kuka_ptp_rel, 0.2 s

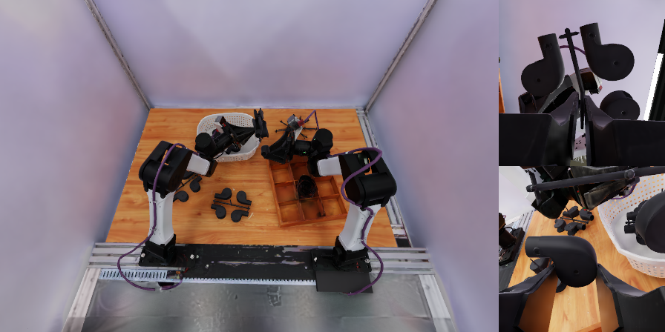R joints 13 112 51 70 -71 30, 355 -50 167, 9 99 4, 92 -7 -38, 40. L joints -21 123 57 82 33 -110, 429 13 212, 56 -80 22, 4 29 95, 4. Camera -110 -2 853, 51 3 -86, 2 -100 -2

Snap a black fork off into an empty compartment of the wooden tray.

R: PTP_REL {A1 0.04, A2 0.16, A3 0.03, A4 0.15, A5 0.33, A6 -0.53}
R: GRIP(0.0)
L: GRIP(0.0)
